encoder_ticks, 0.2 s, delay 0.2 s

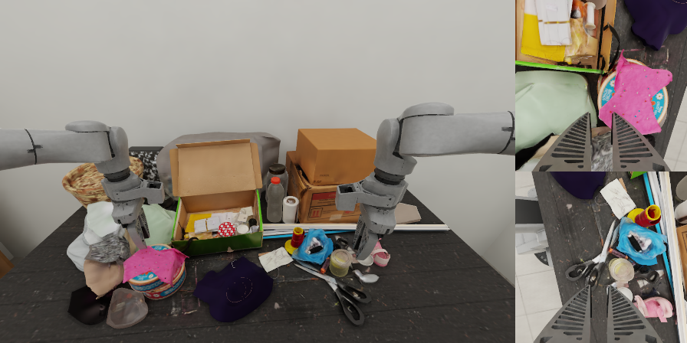R joints 34 -69 -110 -131 25 -70 63, 271 -260 169, 0 0 -100, 98 -18 0, 28. L joints -26 72 109 -104 -12 44 -70, 344 384 125, 0 0 -100, -97 -23 0, 35. Base. Camera -118 26 649, 86 0 -50, 0 -100 1
2431,1265,794,554,2328,1251,2761,28,1756,2867,3292,862,1913,2546,1247,35,0,0,2048

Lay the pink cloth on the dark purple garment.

2431,1265,794,554,2328,1251,2761,29,1763,2864,3293,867,1910,2542,1254,36,0,0,2048
